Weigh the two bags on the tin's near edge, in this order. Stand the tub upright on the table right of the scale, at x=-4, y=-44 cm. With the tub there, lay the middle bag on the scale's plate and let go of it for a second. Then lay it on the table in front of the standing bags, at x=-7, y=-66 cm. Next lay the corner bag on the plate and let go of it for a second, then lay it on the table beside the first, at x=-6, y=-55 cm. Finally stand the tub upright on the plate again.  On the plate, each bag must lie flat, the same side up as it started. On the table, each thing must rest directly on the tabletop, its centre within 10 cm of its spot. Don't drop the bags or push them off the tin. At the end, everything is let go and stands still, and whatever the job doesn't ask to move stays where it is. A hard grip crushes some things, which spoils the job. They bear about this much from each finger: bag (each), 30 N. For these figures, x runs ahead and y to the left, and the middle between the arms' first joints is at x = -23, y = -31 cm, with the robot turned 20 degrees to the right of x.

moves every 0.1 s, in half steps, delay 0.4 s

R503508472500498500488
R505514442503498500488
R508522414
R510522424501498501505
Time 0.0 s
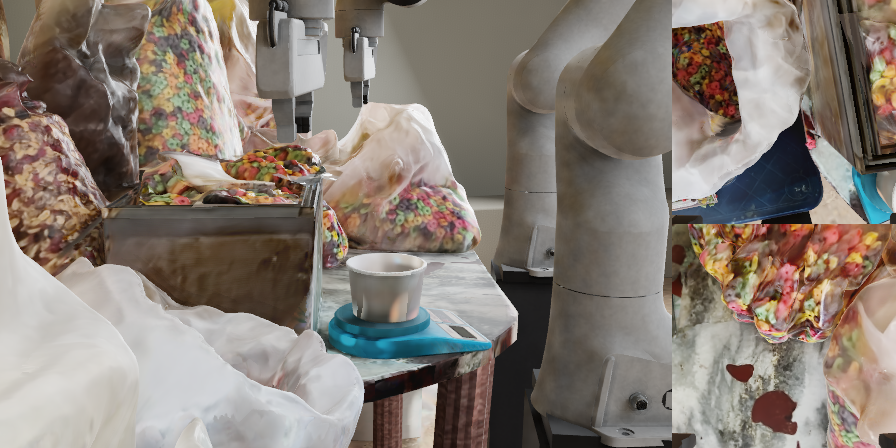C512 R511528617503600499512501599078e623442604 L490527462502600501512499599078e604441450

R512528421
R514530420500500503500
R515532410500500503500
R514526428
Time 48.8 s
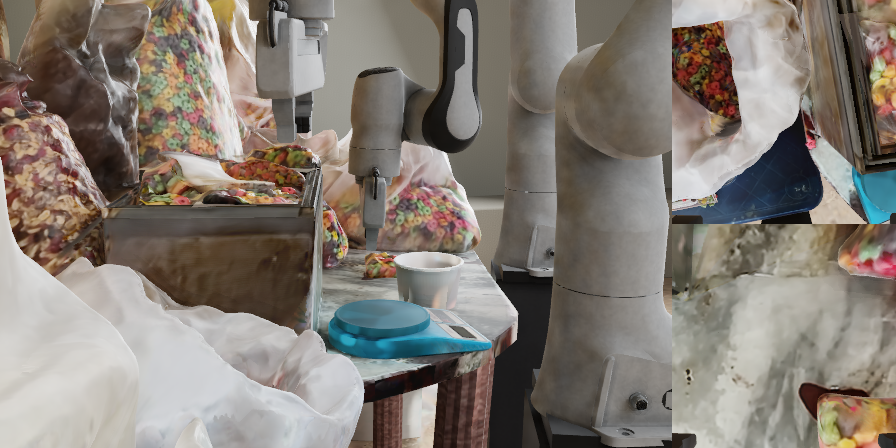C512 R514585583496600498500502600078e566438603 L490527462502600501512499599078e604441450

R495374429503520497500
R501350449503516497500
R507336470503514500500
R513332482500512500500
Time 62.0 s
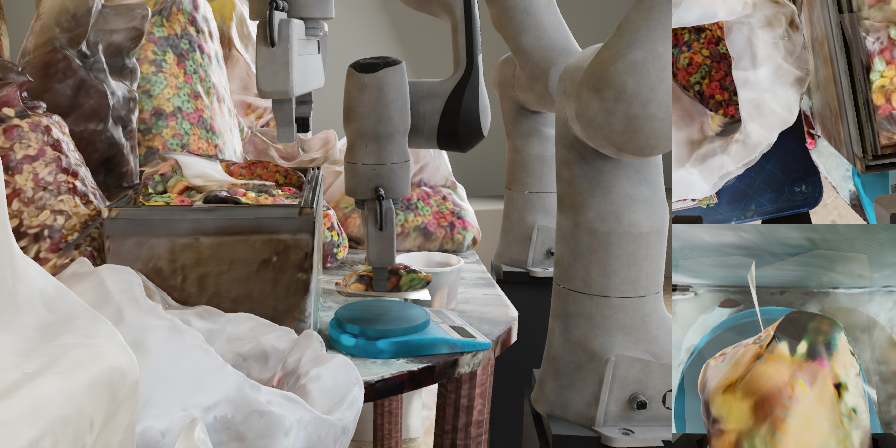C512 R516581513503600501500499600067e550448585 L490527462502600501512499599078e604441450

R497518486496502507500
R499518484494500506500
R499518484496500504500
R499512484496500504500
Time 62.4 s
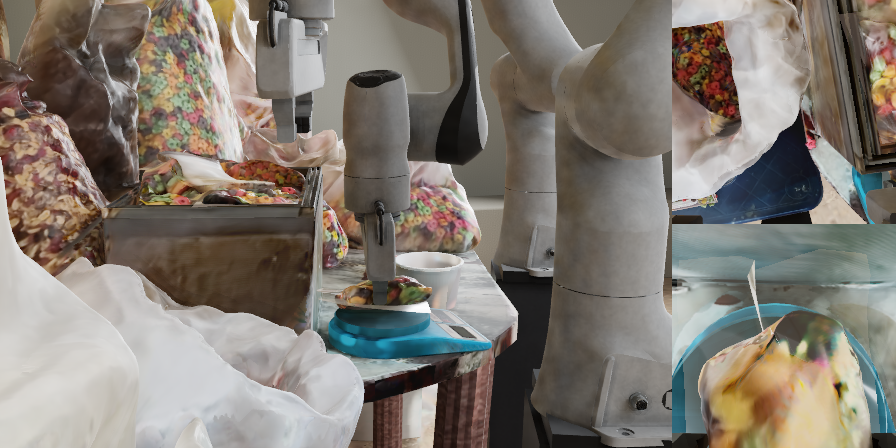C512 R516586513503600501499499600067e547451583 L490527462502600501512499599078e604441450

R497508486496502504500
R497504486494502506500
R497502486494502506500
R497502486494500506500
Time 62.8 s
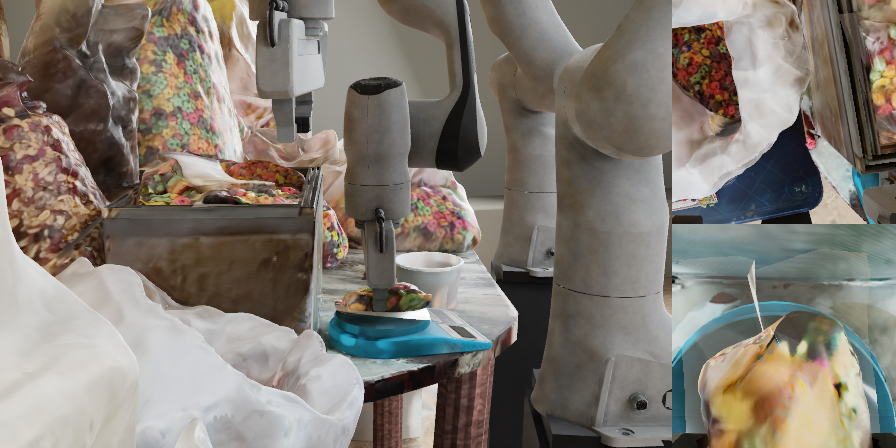C512 R516588513503600502499498600067e546452582 L490527462502600501512499599078e604441450

R499502487494500506500
R500502489
R502502493
R501500496
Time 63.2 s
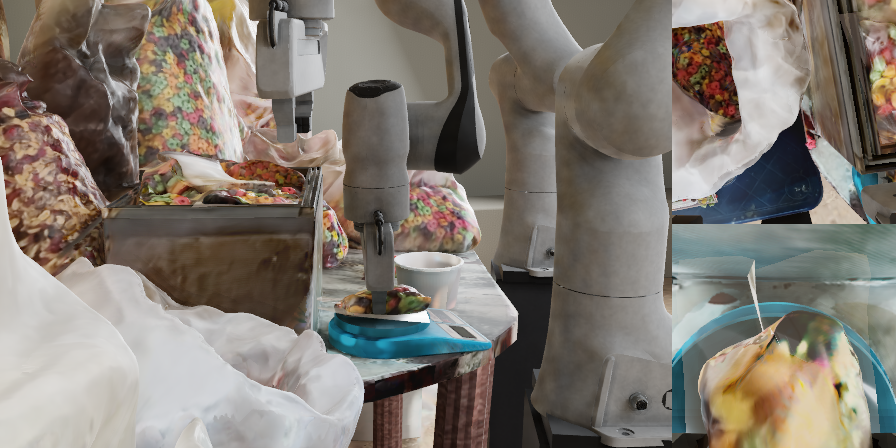C512 R516589512503600501500499600067e545452582 L490527462502600501512499599078e604441450

hold
hold
hold
R500502500500500500512
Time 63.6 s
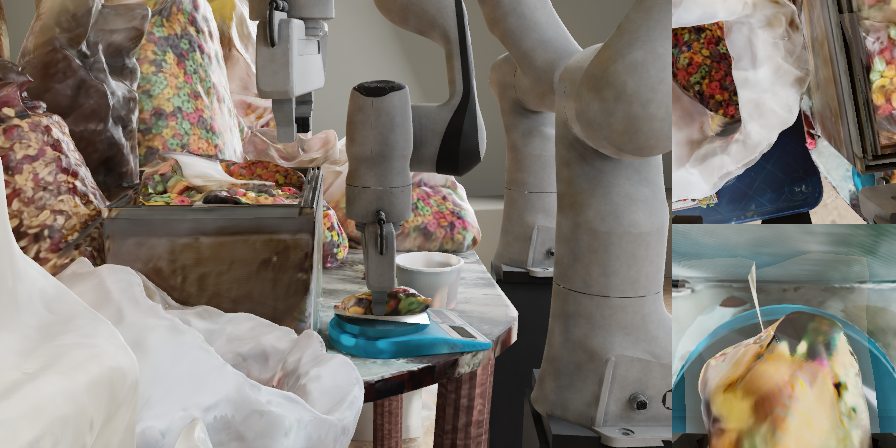C512 R515589511501600499500501600067e545453582 L490527462502600501512499599078e604441450

R500502500501500499512
R500502500501500499507
hold
hold
R499496501
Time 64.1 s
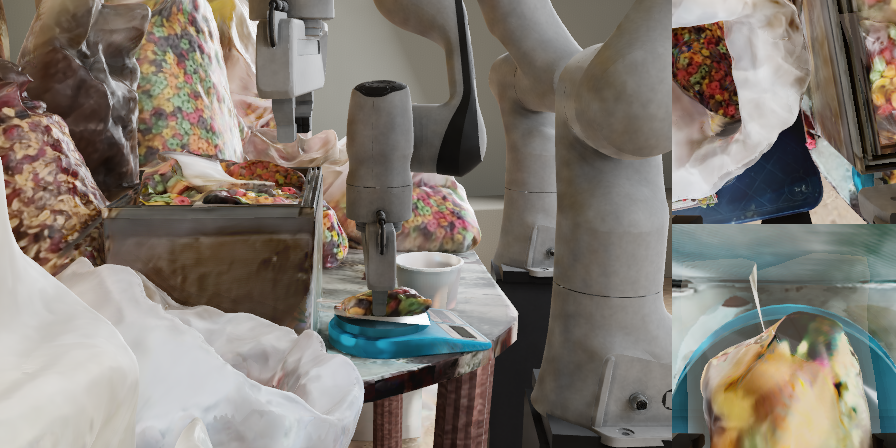C512 R516589511500600499500501600071e545453582 L490527462502600501512499599078e604441450

R499496501
R500498503
R500498503
R500498503
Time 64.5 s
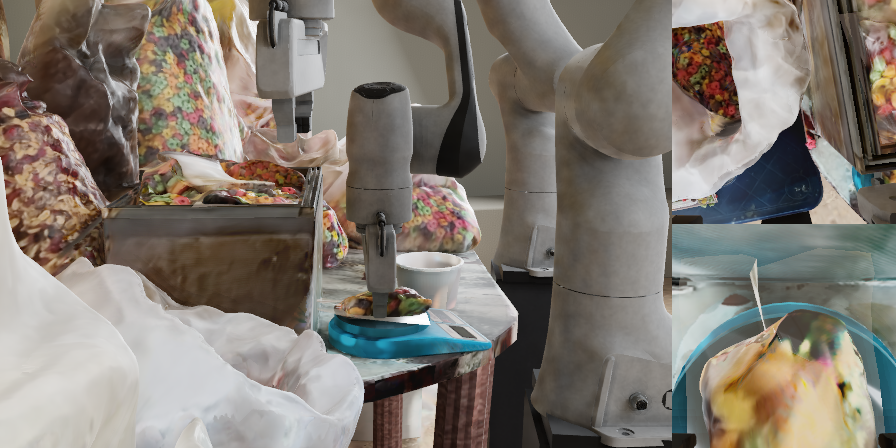C512 R516589510501600499500501600078e544453581 L490527462502600501512499599078e604441450

R500498503
hold
hold
hold
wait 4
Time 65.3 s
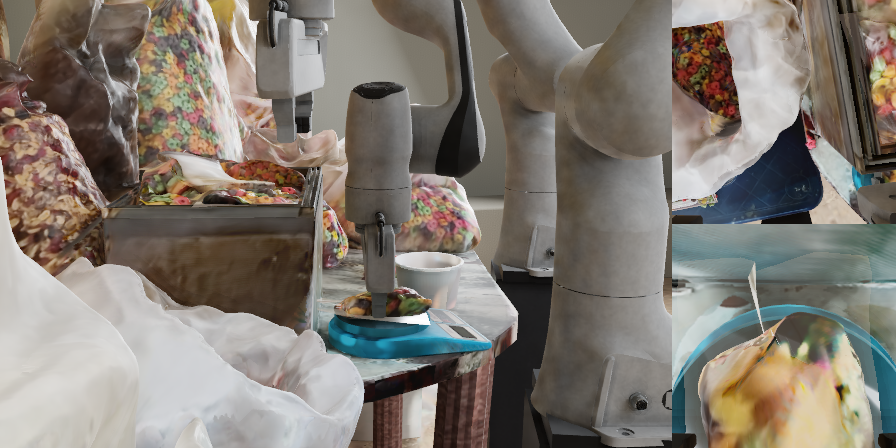C512 R515589511501600500500500600078e544453581 L490527462502600501512499599078e604441450

hold
hold
R501498501500500500487
R500498503500500500487
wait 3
R500472503
R500448503
R500424503
R500410506
R501432510
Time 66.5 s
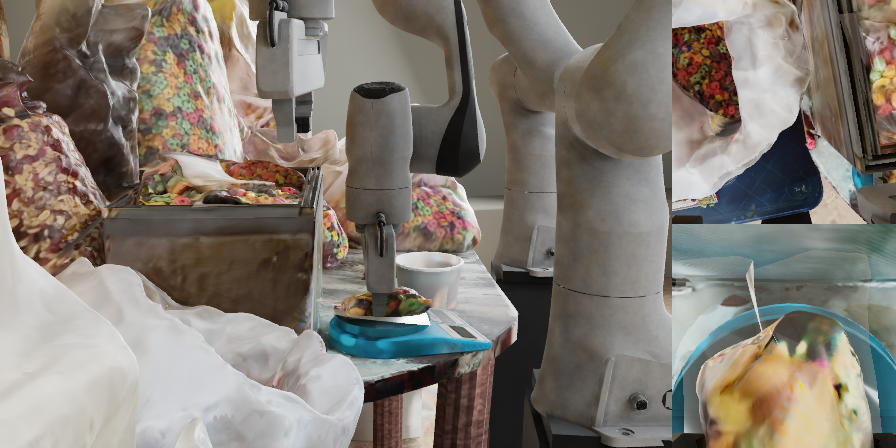C512 R516589510501600500500500600067e545453582 L490527462502600501512499599078e604441450

R503458514
R505484517
R507500516
R507504513
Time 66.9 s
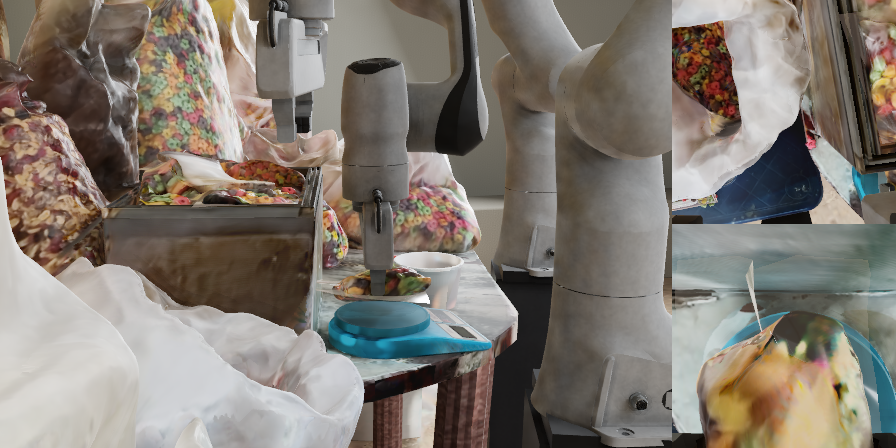C512 R515580509502600499500501600067e549449584 L490527462502600501512499599078e604441450

R504504510
R503502506
hold
hold
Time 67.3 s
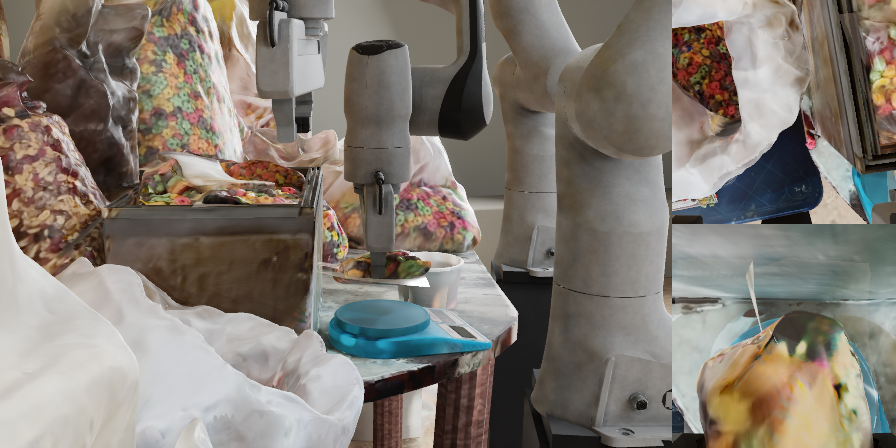C512 R515576510501600500500500600067e553446586 L490527462502600501512499599078e604441450

R500496497
hold
hold
hold
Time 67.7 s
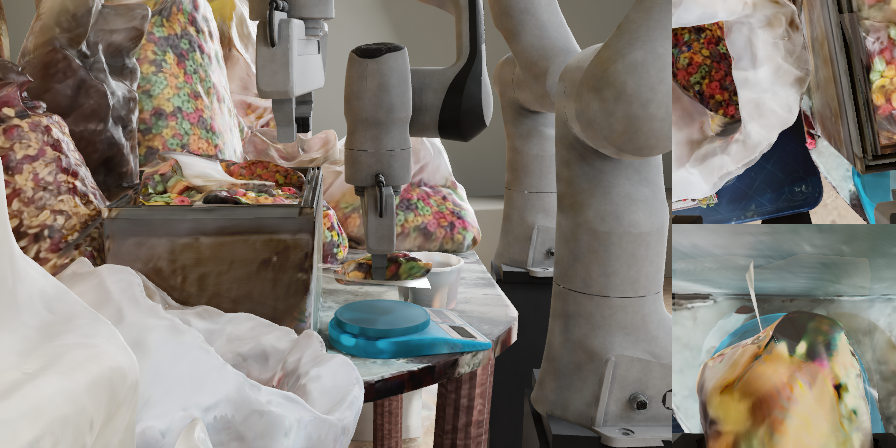C512 R515577511502600501500499600067e553446586 L490527462502600501512499599078e604441450

hold
hold
hold
hold
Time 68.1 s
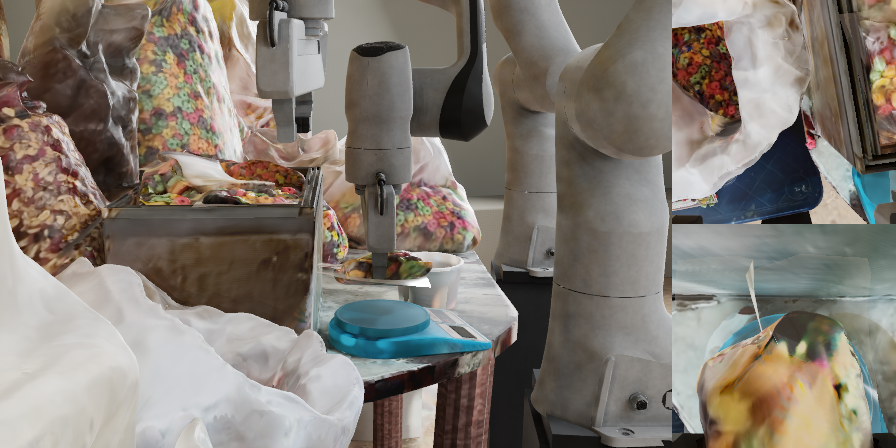C512 R515576511501600500500500600067e553446586 L490527462502600501512499599078e604441450

R502494528
R506486558
R507478585
R506478575
R507474579
R510472579
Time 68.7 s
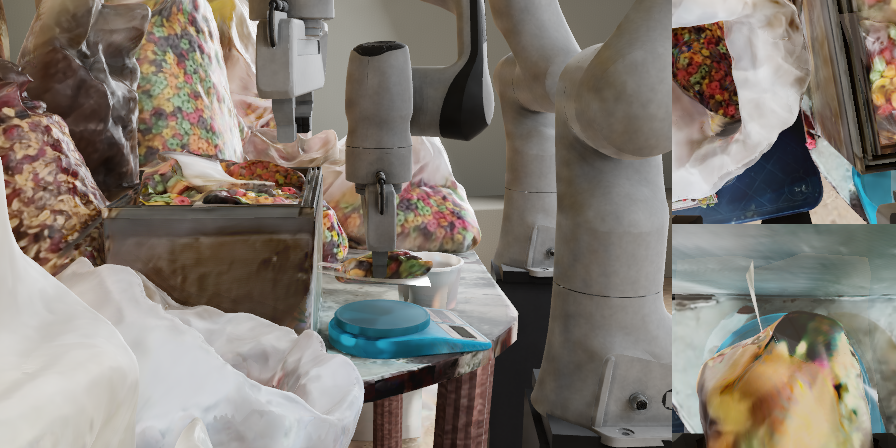C512 R516576512502600499500501600067e554445587 L490527462502600501512499599078e604441450

R512470586
R509476569501498504500
R507474574501496507500
R507474576501496507500
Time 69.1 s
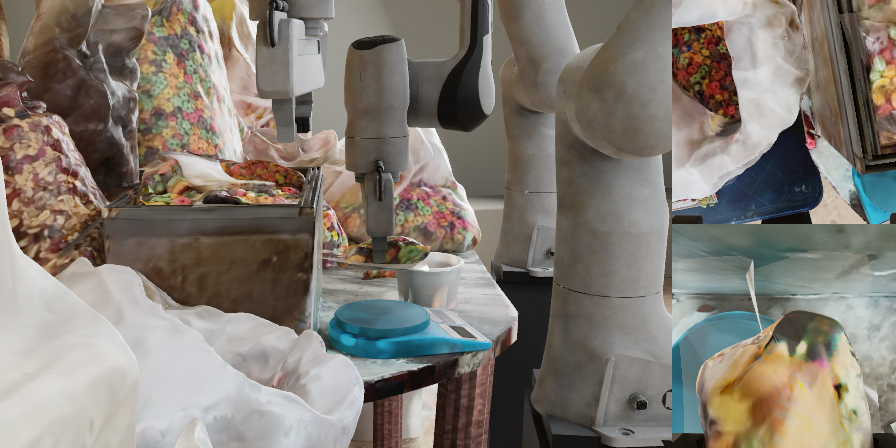C512 R516574523503600499500501600067e561441591 L490527462502600501512499599078e604441450

R510472585501498504500
R506476567503498506500
R500478572503498506500
R496482576
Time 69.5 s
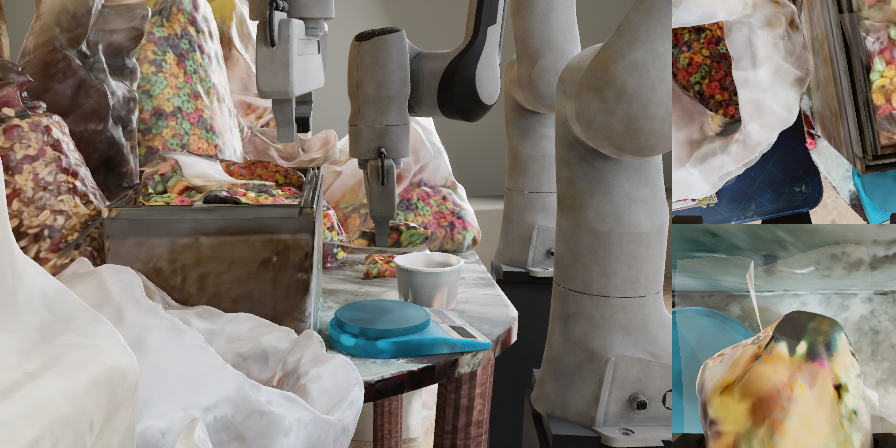C512 R517571535503600498500502600067e573437593 L490527462502600501512499599078e604441450

R493484585
R496488562
R491496559
R485504559
